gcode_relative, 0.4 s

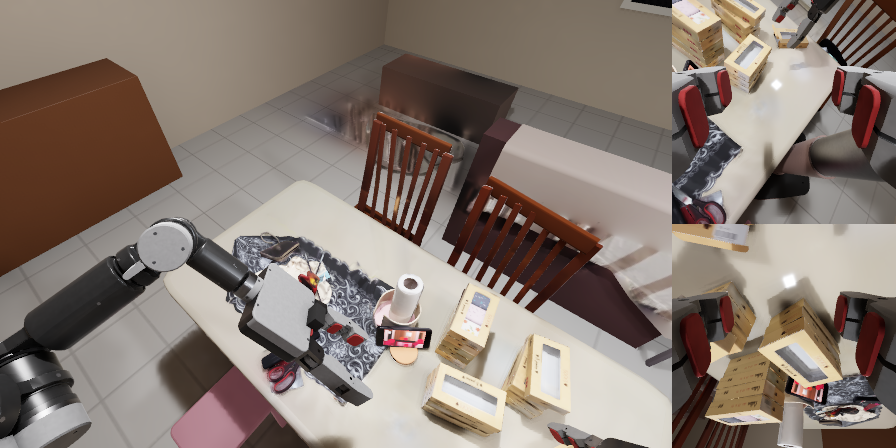R 188 -473 145, 33 11 -94, -46 89 -6, 106. L 288 -53 394, -25 -72 -65, -95 5 31, 106. Base. Camera 80 -1 1048, 66 0 -75, 1 -100 0

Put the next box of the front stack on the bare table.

T1 G91 G1 X51.7 Y89.3 Z-4.2 A-5.6 B-2.6 C22.9 S106.0
